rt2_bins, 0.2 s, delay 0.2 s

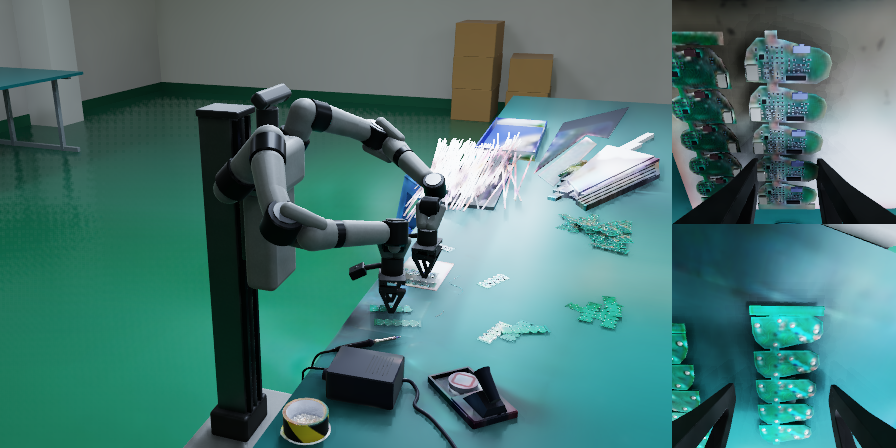R 410 -99 19, 0 0 -100, -28 96 0, 59. L 454 129 20, 2 1 -100, 7 100 1, 36. Base. Camera 800 -1645 819, -31 89 -34, 94 33 0

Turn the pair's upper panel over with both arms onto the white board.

0 128 128 128 128 128 127 205 128 128 127 128 128 128 110 128 128 128
